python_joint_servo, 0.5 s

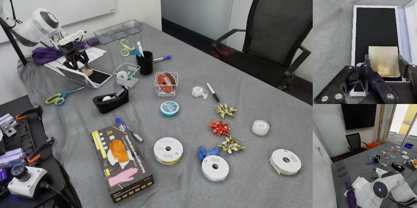R joints 61 43 -20 -113 -30 136 -45, 470 273 30, 24 -55 -80, -91 -41 1, 50. Camera 265 -721 615, 40 62 -67, 81 -58 -6
arm.servo_j([1.065, 0.748, -0.342, -1.979, -0.531, 2.367, -0.793])
arm.gripper.move(0.050)

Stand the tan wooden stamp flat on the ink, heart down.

arm.servo_j([1.074, 0.790, -0.350, -1.934, -0.578, 2.337, -0.761])
arm.gripper.move(0.010)
